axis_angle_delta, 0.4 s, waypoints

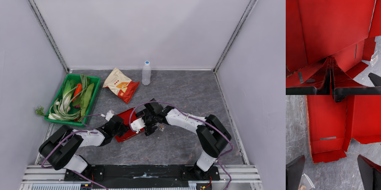R 266 -10 64, 5 58 -81, 80 47 38, 84. L 255 89 16, 64 -33 -70, 37 -67 65, 0. Camera -160 16 981, 56 -2 -83, 0 -100 2

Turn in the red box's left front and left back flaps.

right position: 0.3 -0.5 -2.4; rotation: -0.07 -0.74 -0.67 2.6; gripper: 8.5
left position: -0.5 0.5 -0.8; rotation: 0.75 0.67 -0.04 2.1
